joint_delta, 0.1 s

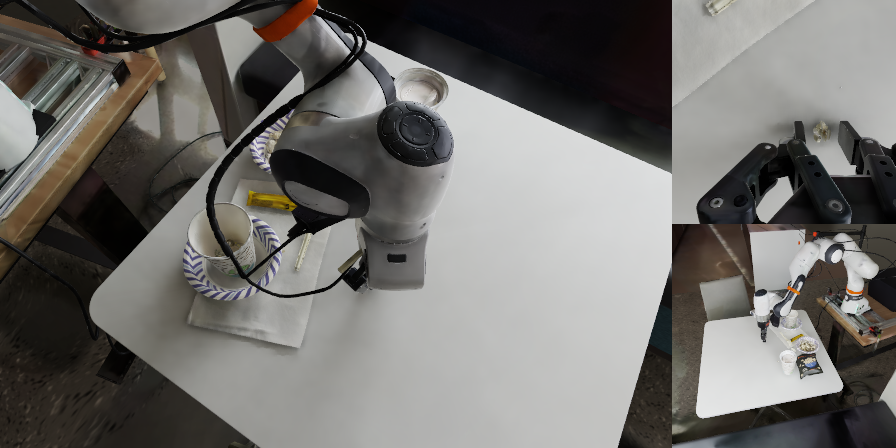R joints 5 49 -2 -92 2 141 26, 686 40 15, 0 -1 -100, 40 92 -1, 36. Camera 712 -207 653, -17 42 -89, 92 38 1

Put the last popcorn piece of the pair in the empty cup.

R499500501500500499500498
